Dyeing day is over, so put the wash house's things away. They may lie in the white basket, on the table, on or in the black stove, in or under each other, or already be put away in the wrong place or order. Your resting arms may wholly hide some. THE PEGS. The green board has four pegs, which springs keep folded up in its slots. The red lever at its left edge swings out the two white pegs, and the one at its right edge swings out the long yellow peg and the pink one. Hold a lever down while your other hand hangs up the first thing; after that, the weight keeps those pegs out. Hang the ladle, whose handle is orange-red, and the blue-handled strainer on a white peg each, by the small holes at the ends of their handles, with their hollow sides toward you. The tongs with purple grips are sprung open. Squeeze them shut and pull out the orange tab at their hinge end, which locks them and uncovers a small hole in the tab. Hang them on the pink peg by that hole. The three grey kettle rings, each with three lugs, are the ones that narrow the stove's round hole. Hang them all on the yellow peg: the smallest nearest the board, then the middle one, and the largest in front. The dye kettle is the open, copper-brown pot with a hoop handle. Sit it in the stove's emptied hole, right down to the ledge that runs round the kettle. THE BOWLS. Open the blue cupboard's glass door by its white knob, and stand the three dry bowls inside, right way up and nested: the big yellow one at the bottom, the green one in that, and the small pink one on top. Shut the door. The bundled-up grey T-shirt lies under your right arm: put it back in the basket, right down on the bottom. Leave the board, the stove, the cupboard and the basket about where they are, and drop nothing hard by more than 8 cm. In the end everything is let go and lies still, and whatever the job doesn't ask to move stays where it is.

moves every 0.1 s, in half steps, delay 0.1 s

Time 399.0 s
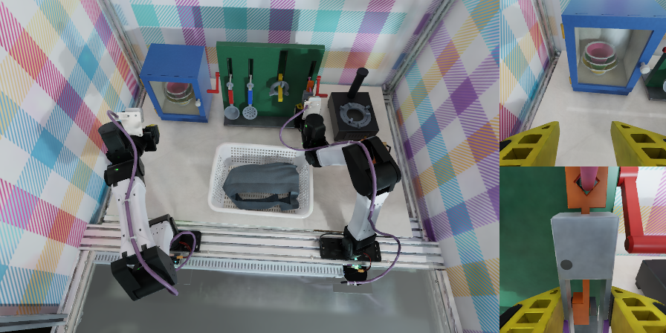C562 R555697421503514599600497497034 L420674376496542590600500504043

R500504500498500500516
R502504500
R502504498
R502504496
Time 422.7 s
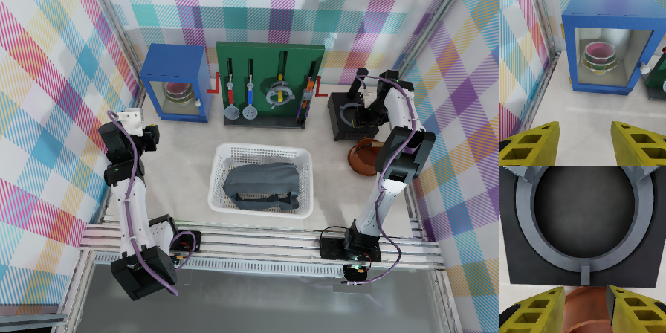C562 R610710407500598520600499507036 L420674376496542590600500505043

R499524512
R499518512
R499516510
R499514510
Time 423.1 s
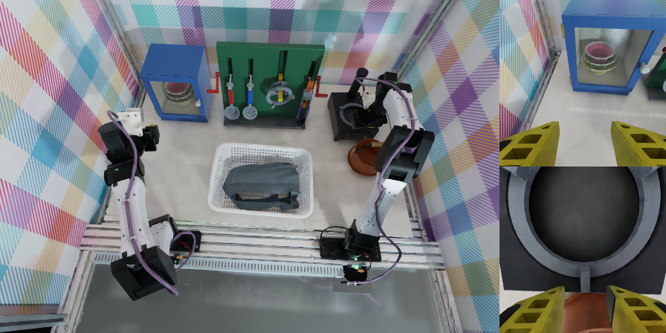C562 R610711407500598520600499507036 L420674376496542590600500505043

R499516510
R498516508
R498514508
R496508506
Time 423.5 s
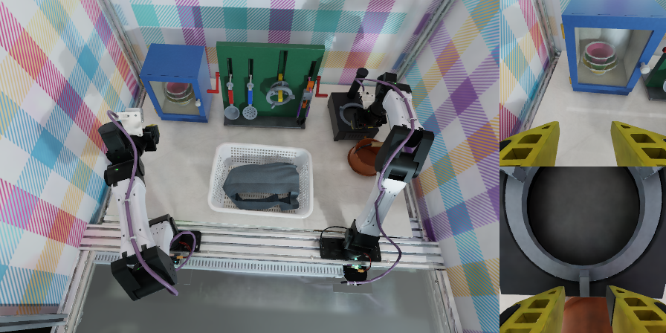C562 R610713408500598521600499507036 L420674376496542590600500505044

R496502506
R498498502
hold
hold
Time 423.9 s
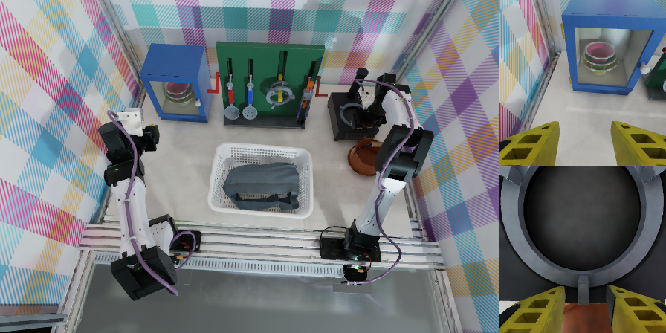C562 R610713409500598521600499507036 L420674376496542590600500505044

hold
R498498498500502502464
R498500496498502502464
R498498498500500500487
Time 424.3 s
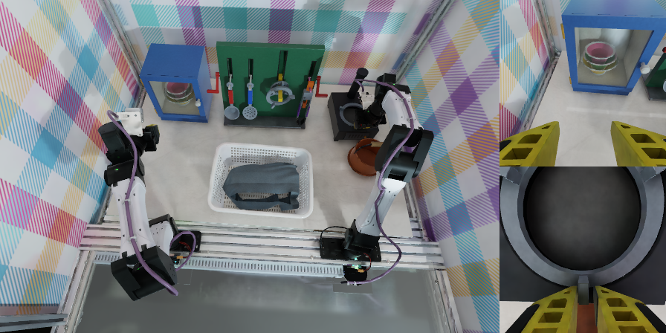C562 R610714409499598521600499507008 L420674376496542590600500505044

R500498498500500500493
R500498498500500500493
R500500496498500500493
R498494492
R497490488494500500493
R495466480494500500493
R495442476492500500493
R490410462494498500493
R485384451496496498493
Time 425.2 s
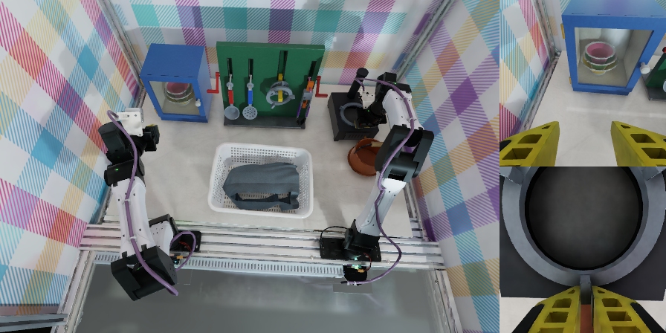C562 R610710407499598519600500507008 L420674376496542590600500505044

R479372437502492496493
R475350433510490493493
R470336427516488491493
R468338422516484491493
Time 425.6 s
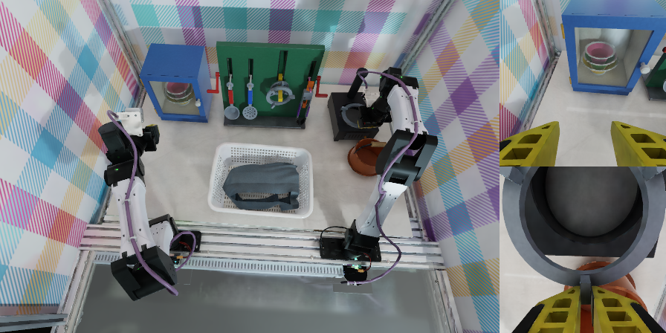C562 R608700400499599515600500507008 L420674376496542590600500505044

R468350414515482489493
R467358408515478487493
R465360404521470483493
R463360402525462479493
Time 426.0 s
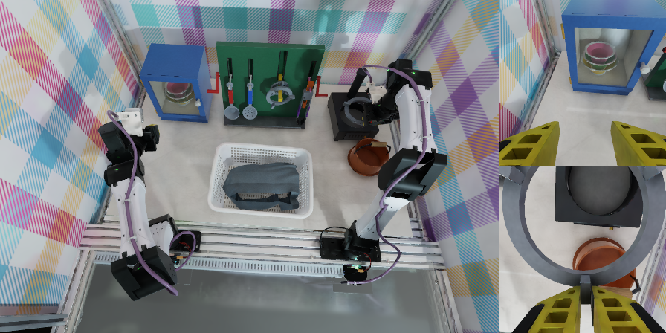C562 R603681389502598521599495514008 L420674376496542590600500505044

R458374424537450470493
R455392448544440462493
R452418492550432455493
R454428540560428451493
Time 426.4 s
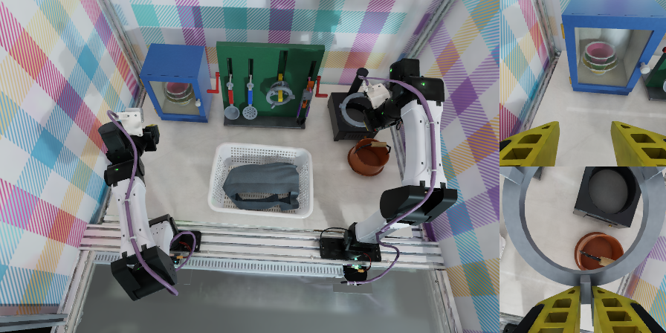C562 R595666376507593536591480535008 L420674376496542590600500505044

R452434571565428449493
R450432583569430448493
R444420579575434448493
R440406575581436448493
